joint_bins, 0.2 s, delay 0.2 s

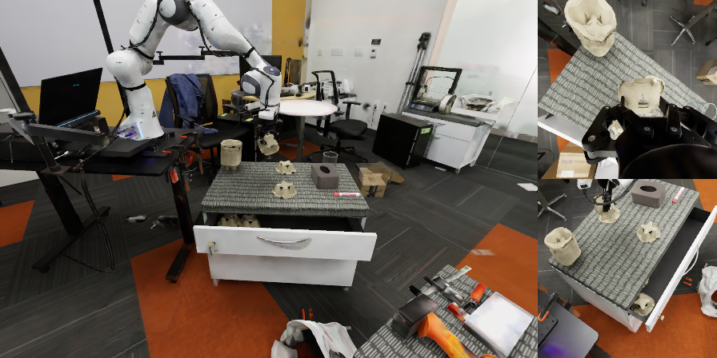R joints 8 40 -10 -102 31 133 24, 620 49 213, -10 31 -95, 75 65 13, 73. Camera 817 -1062 598, -15 87 -47, 99 17 0

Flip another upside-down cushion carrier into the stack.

128 128 128 128 128 128 128 208
